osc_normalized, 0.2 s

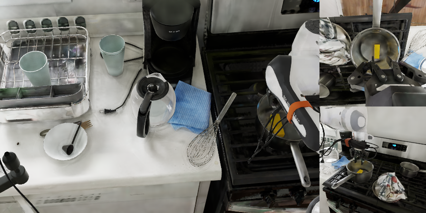R 542 -288 151, 1 1 -100, -12 99 1, 50. Camera -202 42 1183, 58 4 -82, 7 -100 0

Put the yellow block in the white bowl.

[0.000, -0.001, -0.003, 0.000, 0.000, 0.000, -0.13]
